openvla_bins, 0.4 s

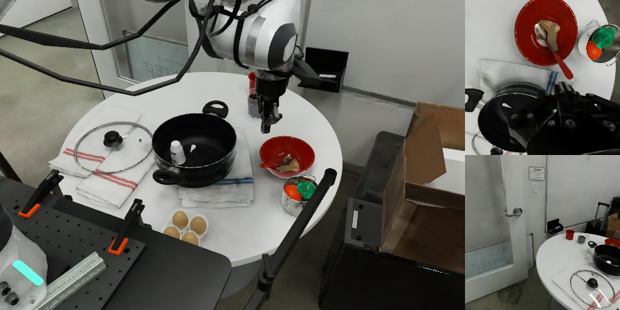R 85 -68 915, -3 75 66, 27 64 -72, 0. Camera 753, 1 -73 -68

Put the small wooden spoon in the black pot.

156 143 134 129 110 106 0
